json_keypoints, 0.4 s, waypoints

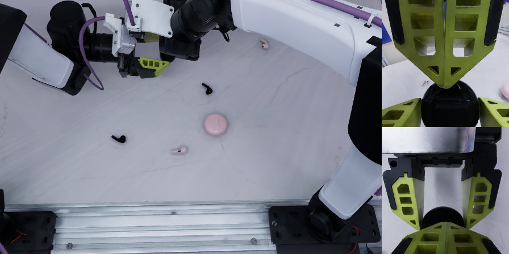R 325 -12 154, 29 43 -85, 95 -7 29, 0. L 332 -10 118, -6 -100 -2, -96 6 -27, 50. Camera -98 -51 706, 41 -1 -91, -2 -100 0
{"right": {"points": [289.8, -64.2, 256.2, 315.3, -11.7, 150.9, 334.4, -13.1, 156.7]}, "left": {"points": [339.4, 109.7, 120.4, 298.7, -7.8, 108.6, 365.8, -12.2, 127.6]}}

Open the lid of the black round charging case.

{"right": {"points": [289.0, -81.6, 243.2, 313.6, -29.9, 137.2, 333.3, -31.3, 143.1]}, "left": {"points": [340.0, 109.7, 120.1, 319.2, -9.2, 114.1, 346.5, -10.9, 122.0]}}
